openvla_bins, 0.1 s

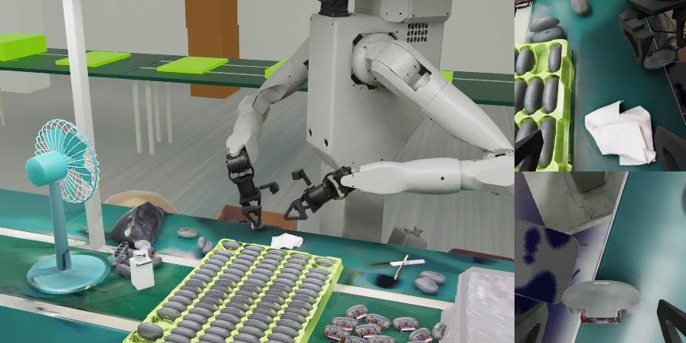R -1 159 2060, 30 90 31, -2 34 -94, 89. L 109 125 1869, -73 48 48, 41 -25 88, 89. Camera 890, 0 -94 -34

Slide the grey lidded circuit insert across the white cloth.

128 130 129 128 128 128 253 128 128 128 128 128 128 253
